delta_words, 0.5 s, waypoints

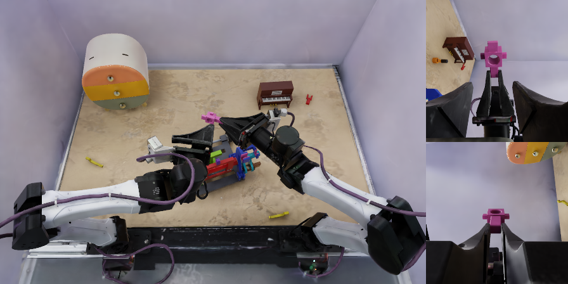R 39 676 443, -69 2 73, -10 99 -12, 14. L -13 666 394, 9 14 99, 11 -99 13, 52. Camera 966, 0 87 49, 100 0 0

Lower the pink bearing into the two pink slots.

R right 13 down 3 near 4 tipaway 1 cw 1 tipright 14 close 14 L left 2 up 1 ccw 1 open 1
